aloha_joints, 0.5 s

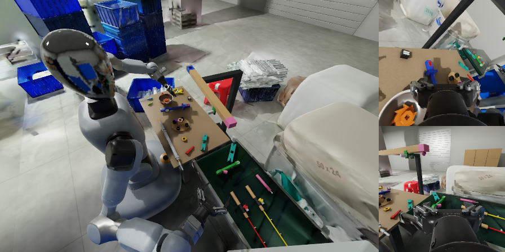R joints -100 70 100 116 28 -28 -73, 303 -457 599, 90 35 -26, 36 -93 1, 102. L joints 130 8 -71 -80 -90 36 60, 459 348 515, 28 -79 -54, -43 -61 67, 102. Camera 75 -585 1304, 32 57 -76, 87 -49 0
[2.264, 0.145, -1.244, -1.394, -1.573, 0.623, 1.045, 1.00, -1.754, 1.223, 1.752, 2.030, 0.491, -0.485, -1.266, 1.00]

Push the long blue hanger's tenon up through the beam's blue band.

[2.215, 0.435, -1.037, -1.179, -1.753, 0.634, 1.081, 1.00, -1.754, 1.223, 1.752, 2.030, 0.491, -0.485, -1.266, 1.00]
